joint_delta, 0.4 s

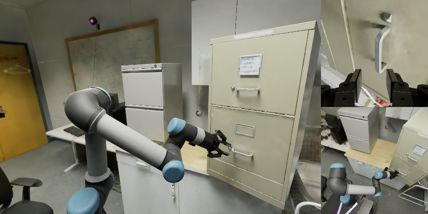R joints -239 -85 120 -185 -81 -114, 465 -444 261, 57 -65 -50, 56 -14 82, 29. Camera -253 -547 645, 82 52 -24, 53 -85 -5

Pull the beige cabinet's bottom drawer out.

R514556462480488508500
